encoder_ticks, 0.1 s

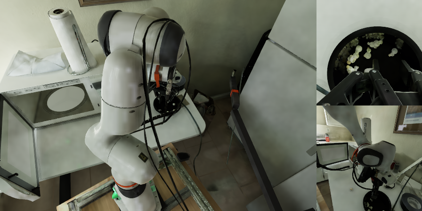R joints -64 17 16 -132 -7 143 14, 334 -365 88, -8 9 -99, 84 54 -2, 37. Camera -275 27 862, 58 -34 -74, -51 -86 0
1319,2243,2231,545,1966,3673,2209,37

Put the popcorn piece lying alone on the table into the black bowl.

1334,2206,2250,491,2009,3661,2277,37
